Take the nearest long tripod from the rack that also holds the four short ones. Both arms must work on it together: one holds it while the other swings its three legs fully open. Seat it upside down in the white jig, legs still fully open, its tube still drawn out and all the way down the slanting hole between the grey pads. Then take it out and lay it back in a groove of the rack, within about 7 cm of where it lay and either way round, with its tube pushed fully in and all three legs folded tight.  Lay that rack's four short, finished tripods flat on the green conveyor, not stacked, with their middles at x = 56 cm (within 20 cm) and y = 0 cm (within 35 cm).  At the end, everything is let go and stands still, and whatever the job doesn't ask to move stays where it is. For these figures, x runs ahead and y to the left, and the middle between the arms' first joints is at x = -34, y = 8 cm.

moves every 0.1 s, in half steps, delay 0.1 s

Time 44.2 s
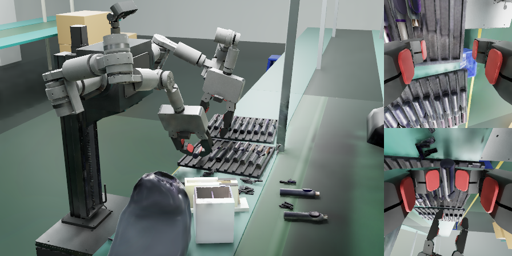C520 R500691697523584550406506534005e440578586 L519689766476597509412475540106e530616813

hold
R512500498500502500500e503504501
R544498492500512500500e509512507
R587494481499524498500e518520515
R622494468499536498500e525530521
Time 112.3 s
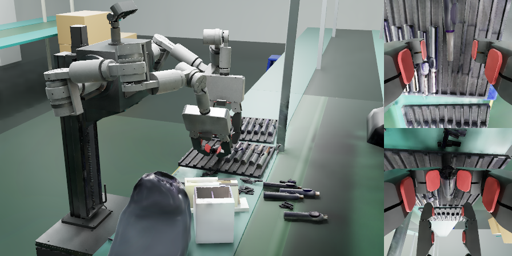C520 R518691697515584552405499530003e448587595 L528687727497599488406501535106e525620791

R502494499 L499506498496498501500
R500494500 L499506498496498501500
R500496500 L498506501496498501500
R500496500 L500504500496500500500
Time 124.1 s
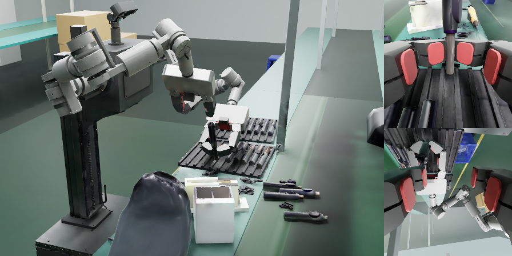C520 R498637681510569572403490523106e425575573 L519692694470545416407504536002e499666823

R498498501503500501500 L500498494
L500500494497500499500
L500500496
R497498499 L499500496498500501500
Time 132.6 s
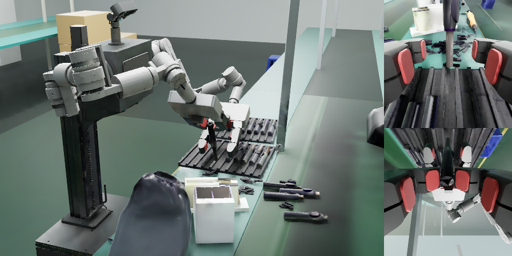C520 R514655683528562573407499537004e422585567 L520688697470542415407505536106e499666825

L497498492496504501492
L498496494498502501487
L497496492500500500487
L496498495500500500487
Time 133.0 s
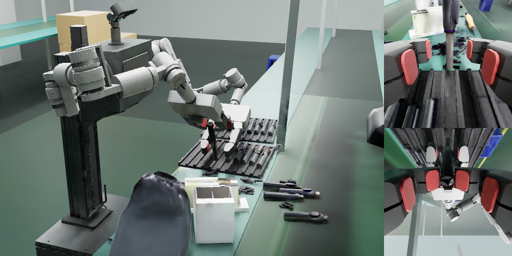C520 R514655683528562573407499537004e422585567 L520688696467540414407505537076e500665824

L499500498500500500487
L499502498500500500487
L499502498500500500487
L499502496500500500487
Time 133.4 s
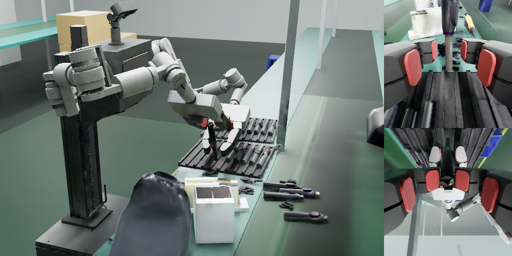C520 R514655683528562573407499537004e422585567 L519688695467539414407504538039e500666824

L500502496500500500495
L499502496500500500487
L499502496499500498495
L501502497499500498495
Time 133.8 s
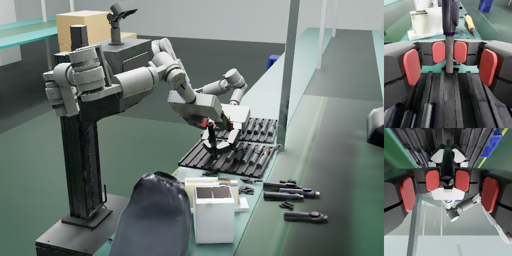C520 R513655683528562573407499537004e422585567 L519688695467539414407504537004e500666823

L499502496
L499502496
L499502496
L499502496
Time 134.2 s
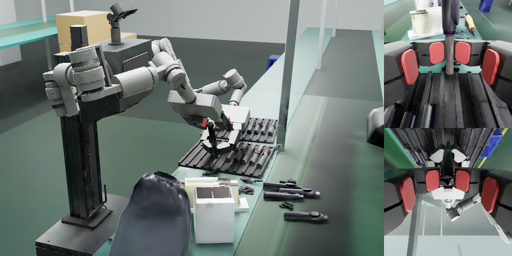C520 R513655683528562573407499537003e422585567 L519689694467539414407504537002e499666823

L499502496
L499502496
L499502496
L499502496
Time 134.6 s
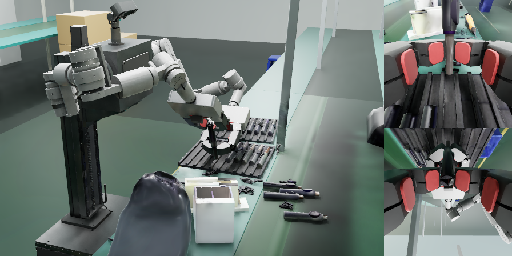C520 R513655683528562573407499537003e422585567 L519689693467539414407504537002e499666822

hold
L499500496
hold
hold
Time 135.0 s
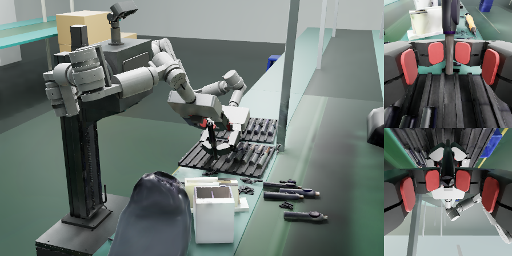C520 R513655683528562573407499537003e422585567 L518689693467539414407504537002e499666822

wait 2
R499500498500500500518
R499498498500500500518
R496494495500500500540
R495492491499500498530
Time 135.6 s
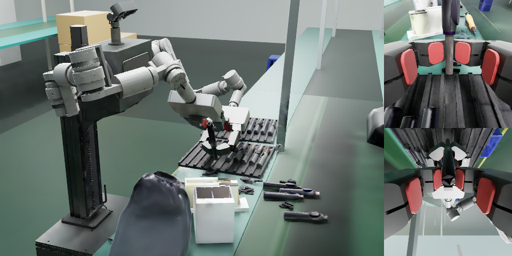C520 R513655683528562573407499537031e422585567 L518689692467539414408505538002e499666822

R493490486500500500540
R494486483500500500531
R491482486498498501539
R490478489497494503526
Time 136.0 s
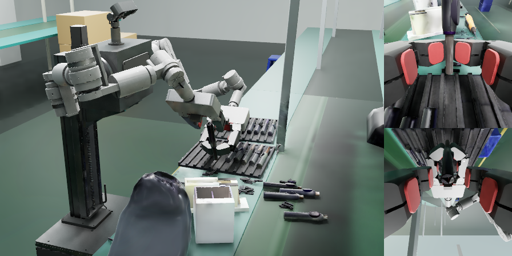C520 R512653680528562573407499537090e420584566 L518689692467539414407505538002e499666822

R486476490497494503508
R487480494499494503500
R487480499499494503500
R485478501497496503500
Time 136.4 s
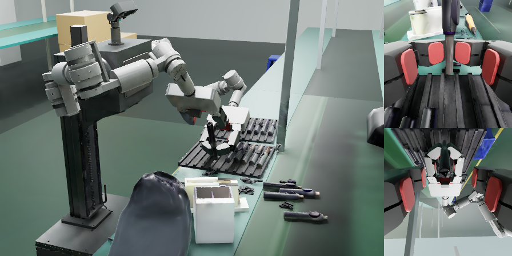C520 R510648678524564573406497533106e421582567 L518689692467539414407505538002e499666822

R484476502497496503500
R484476504497494503500
R486480503
R483482506499496503500
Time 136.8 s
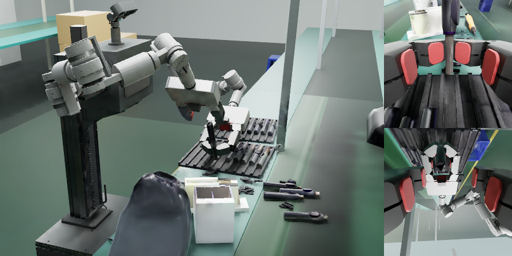C520 R507644679520566572405496530106e423579569 L518689692467539414407505538002e499666822

R483482506499496503500
R480480509497494503500
R481478511497494503500
R482482509
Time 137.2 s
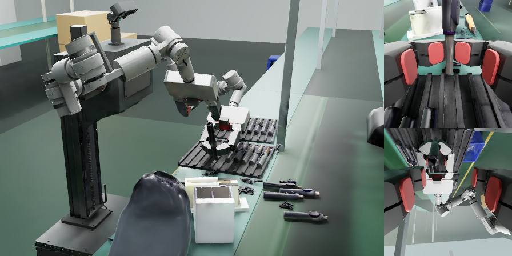C520 R504640680517567572404495527106e424577571 L518689692467539414407505538002e499666822

R487490505499496503500
R491494503
R489498506
R491498505
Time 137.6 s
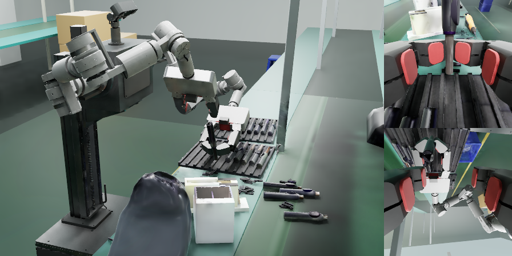C520 R501638682514568572403493525106e425575572 L518689692467539414407505538002e499666822

R492496503498498501500
R494496502
R494498502
R494498502
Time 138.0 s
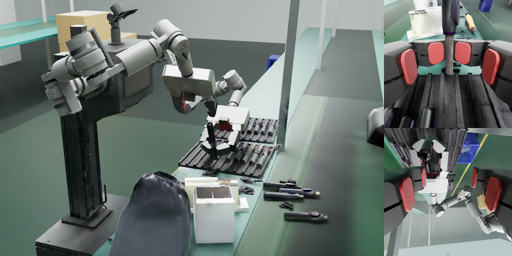C520 R500637682513569571403493524106e425575573 L518689692467539414407505538002e499666822

R494498502501498502500
R494498502
R496498501
R496498501
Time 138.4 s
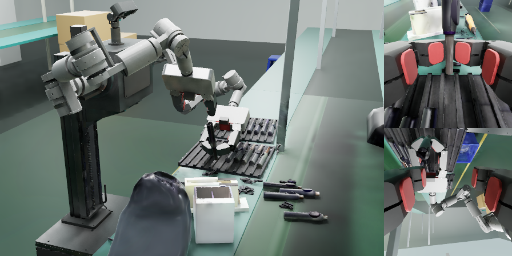C520 R499636683512569571403493524106e425574573 L518689692467539414407505538002e499666822

R494498502498498501500
R494498502
R494500502
R496498501
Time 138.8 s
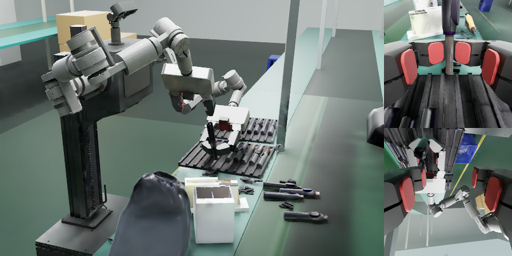C520 R498637683511570571403492522106e425574573 L518689692467539414407505538002e499666822

R496498501
R494498502500498500500
R496498501
hold
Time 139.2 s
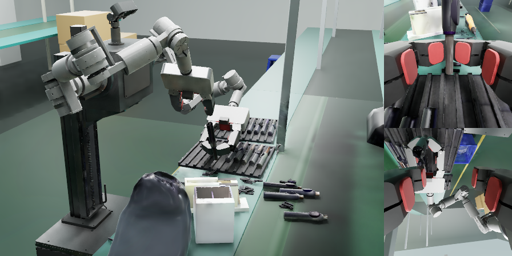C520 R497636684510570571403492522106e425574574 L518689692467539414407505538002e499666822

hold
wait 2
R499504496500496500500
R495508493499494498500
R496508495501494497500
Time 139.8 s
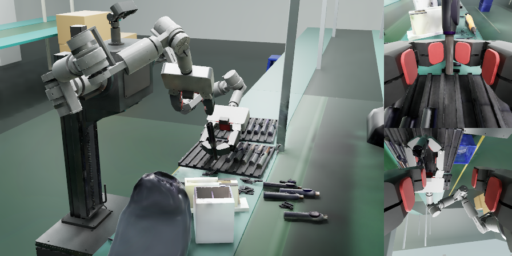C520 R497636683510569571402493520106e426574574 L518689692467539414407505538002e499666822

R498506494501494497500
R498506494501496497500
R498506494501496497500
R499504496
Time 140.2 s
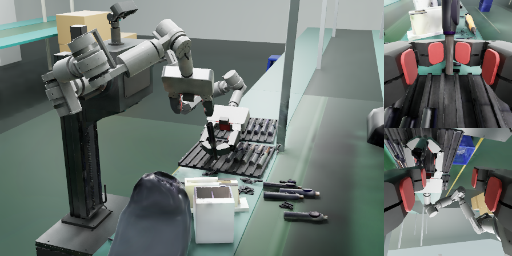C520 R496638682508569572401495516106e426576573 L518689692467539414407505538002e499666822

R499504496499496498500
R499504496
R499504496499496498500
R499502496
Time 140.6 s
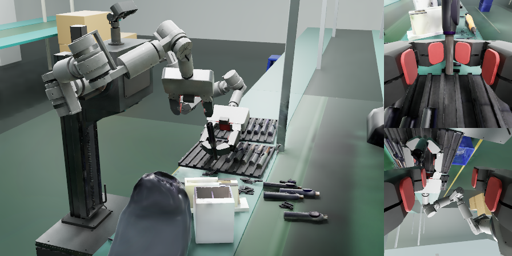C520 R496638682507569572401496513106e426577573 L518689692467539414407505538002e499666822

R499504496502498499500
R499504498501496497500
R499504498
R499504496
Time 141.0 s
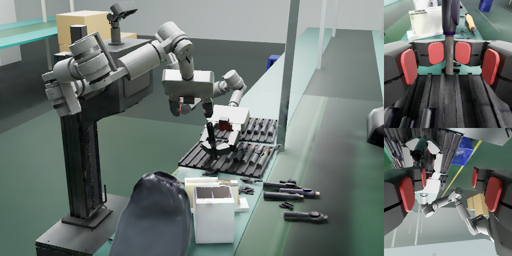C520 R495639681506568573401497511106e427578573 L518689692467539414407505538002e499666822

R499504496499498498500
R499504496501496497500
R499504496
R499502496500498500500
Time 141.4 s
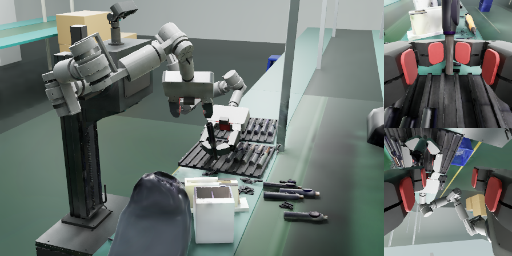C520 R495640681506568573400499509106e427578572 L518689692467539414407505538002e499666822

hold
hold
hold
hold
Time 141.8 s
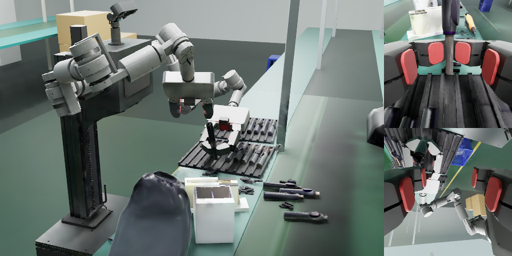C520 R495640680505568573400498509106e427579572 L518689692467539414407505538002e499666822

R499510498
R498522494504500499500
R499522496
R501518497
R502514499
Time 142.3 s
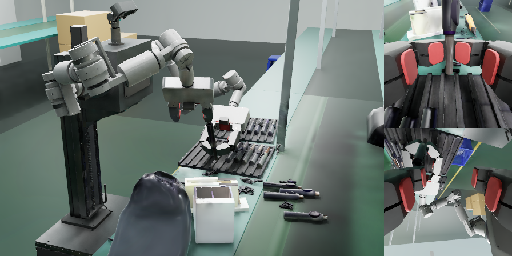C520 R495644679506567574400499509106e426581570 L518689692467539414407505538002e499666822

R501510502
R501510502
R503508501
R502508499
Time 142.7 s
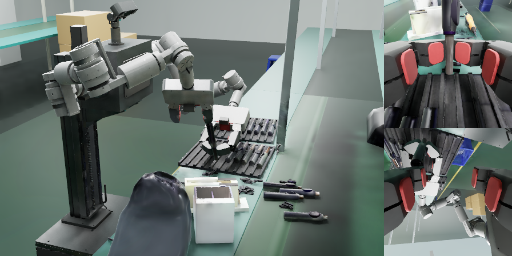C520 R495645680506567574400499508106e426582570 L518689692467539414407505538002e499666822

R500508500
R501508497
R500508496
R499510492
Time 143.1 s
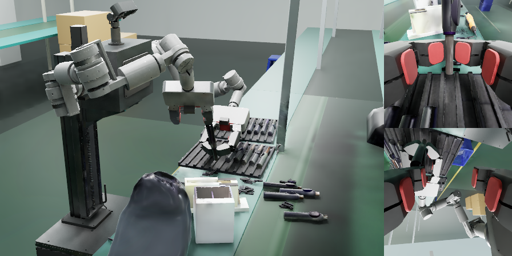C520 R495647680505567574400499508106e426583570 L518690693467540414407505537002e499666822

R498510490
R499512485
R499514481
R498516477
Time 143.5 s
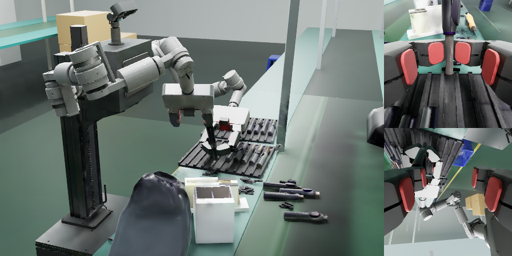C520 R495649677506567574400499508106e425584569 L518690693467540414407505537002e499666822

R495516476
R496514478
R498516482
R498520482
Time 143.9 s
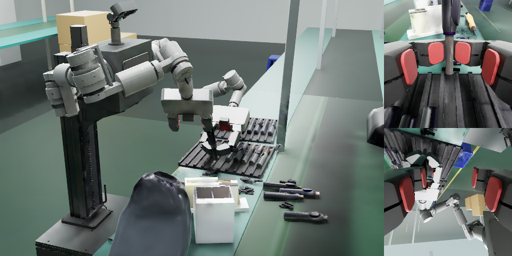C520 R494652673505567574400499508106e423586567 L518690693467540414407505537002e499666822

R499524481
R500522483
R499524485
R499526485
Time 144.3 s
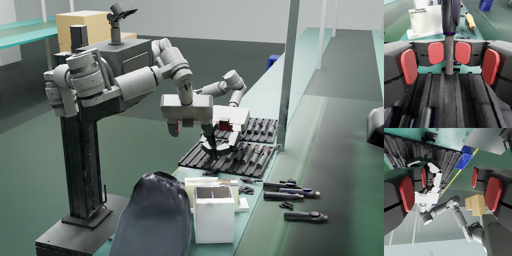C520 R494657670505567574400499508106e422588566 L518690693467540414407505537002e499666822

R499526485
R500522487
R500524489
R501526491
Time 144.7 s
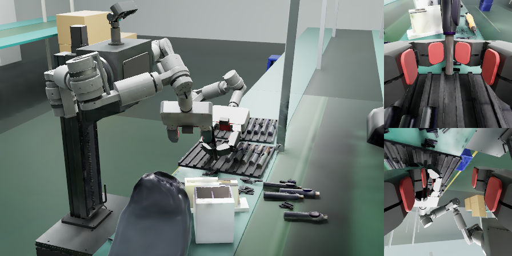C520 R493661667505567574400499508106e421590565 L518690693467540414407505537002e499666822

R501528491
R501524491
R502524493
R502524495
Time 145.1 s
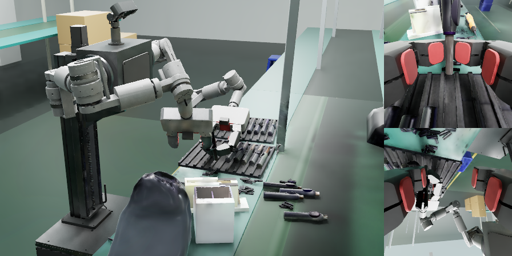C520 R493667665505567574400499508106e421593564 L518690693467540414407505537002e499666822

R500524496
R500522496
R501520497
R501518497
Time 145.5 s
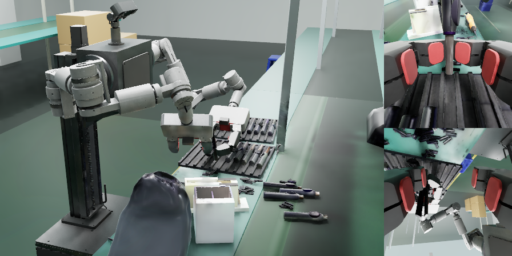C520 R494672665505567574400499508106e421595564 L518690693467540414407505537002e499666822

R501516497
R502514499
R502510499
R502508499
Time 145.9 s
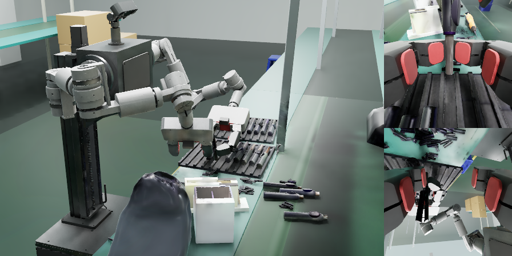C520 R494675664505567574400499508106e421597564 L518690693467540414407505537002e499666822

R502510499
R502510499
R502510499
R500508500
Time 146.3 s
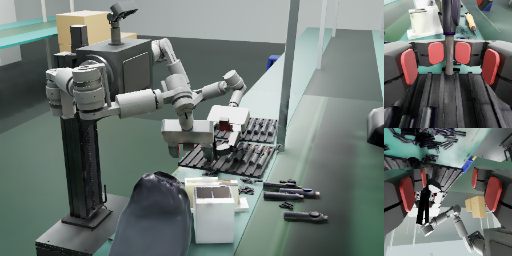C520 R494677664505567574400499508106e421597564 L518690693467540414407505537002e499666822

R500508500
R502506499
R499492498
R497476499
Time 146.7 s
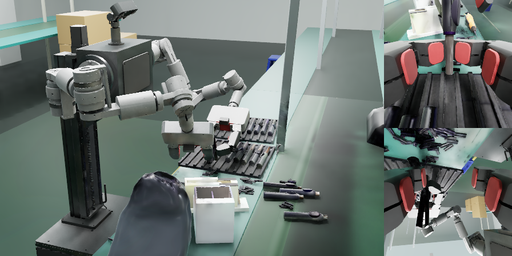C520 R494678664505567574400499508106e421598564 L518690693467540414407505537002e499666822

R498482501
R500494500
hold
hold
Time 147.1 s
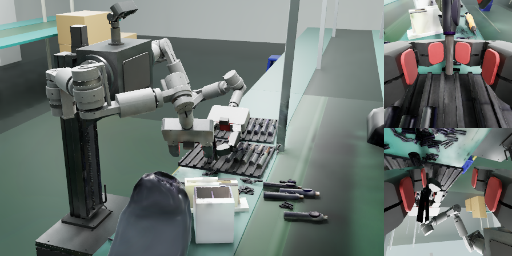C520 R494675664506567574400499508106e421597564 L518690693467540414407505537002e499666822

hold
R501488504
R500476504
R500472504
R502470506
R500480504
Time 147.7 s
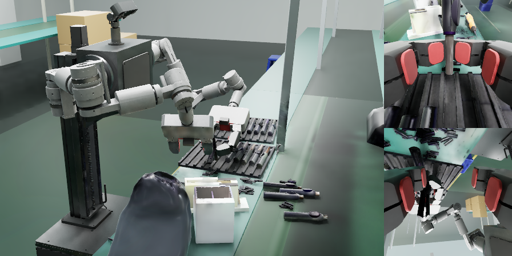C520 R494672664506567574400499509106e421595564 L518690693467540414407505537002e499666822

R500480506
R502476510
R504474511
R503476509
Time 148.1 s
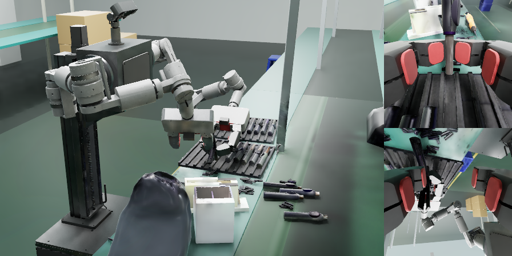C520 R495667666506567574400499509106e422593565 L518690693467540414407505537002e499666822

R502478512
R502478516
R502478518
R502486512
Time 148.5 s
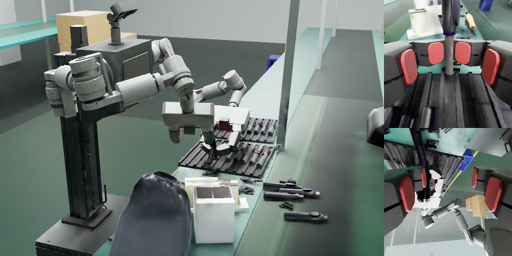C520 R495662669506567574400499509106e423591566 L518690693467540414407505537002e499666822

R501488515
R499484520
R499484522
R492488520
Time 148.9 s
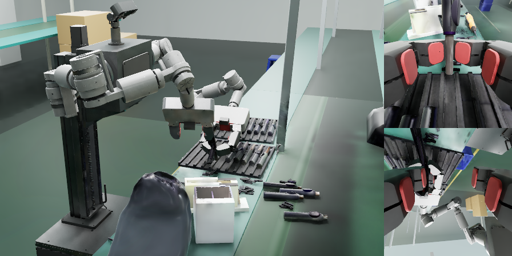C520 R495659672505567574400499509106e424589567 L518690693467540414407505537002e499666822

R484490521
R482492521
R488494515
R487496516
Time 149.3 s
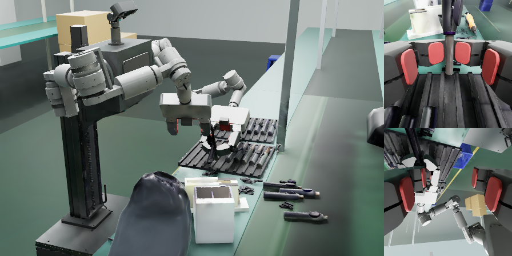C520 R492657677505567574400499508106e423587567 L518690693467540414407505537002e499666822

R481498518
R479500518
R479498518
R487498511
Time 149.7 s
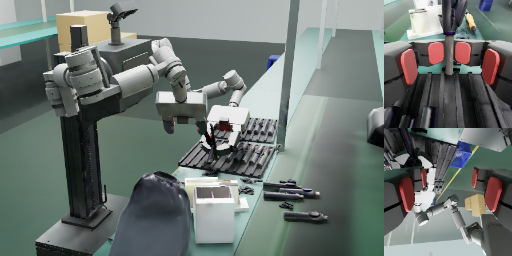C520 R489657680505567574400499508106e421586566 L518690693467540414407505537002e499666822

R492500514
R491502521
R486502524
R486502524
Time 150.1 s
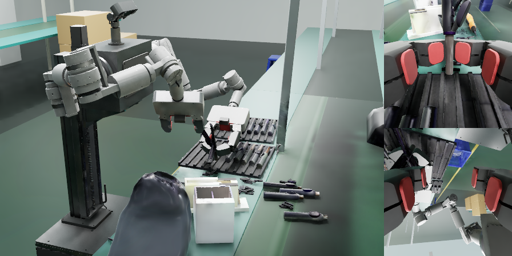C520 R486657684505567574400499509106e420585565 L518690693467540414407505537002e499666822

R490502519
R491504521
R489506523
R490506525
